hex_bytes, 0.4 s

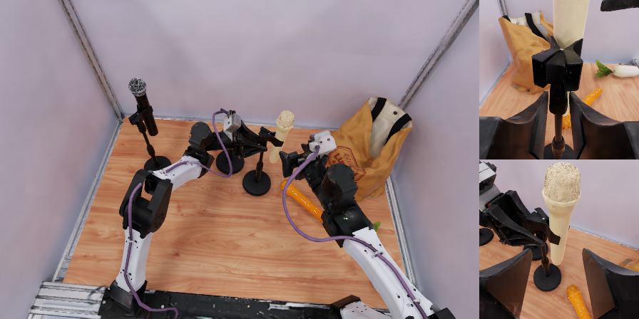R 164 656 471, -36 2 93, 93 -1 36, 66. L 90 743 556, 99 -16 0, 0 -1 -100, 25. Camera 1002, 2 83 56, 100 -2 0

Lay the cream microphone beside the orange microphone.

7FD7FD7FC7F87FF7FF46C8068058187F9802806E8D
